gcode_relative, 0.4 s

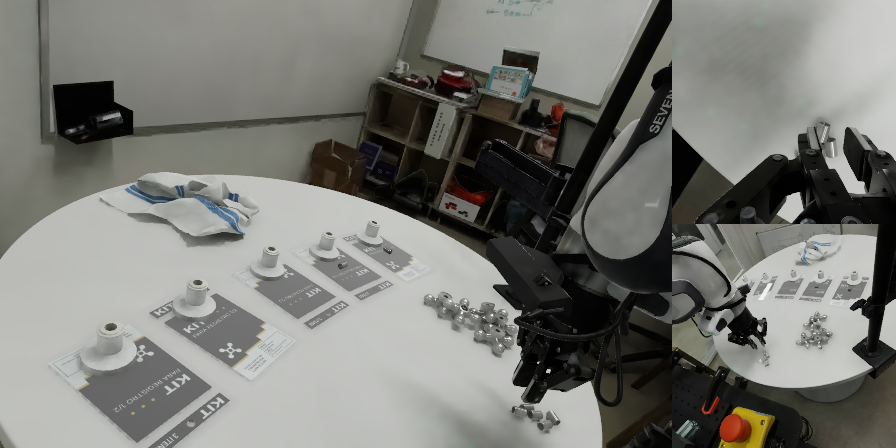R 348 -92 50, 0 0 -100, 62 -79 0, 25. Camera 380 460 403, 43 -81 -41, -80 -55 25

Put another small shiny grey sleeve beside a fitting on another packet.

G91 G1 X-0.4 Y0.3 Z0.0 A0.0 B0.0 C0.1 S25.3
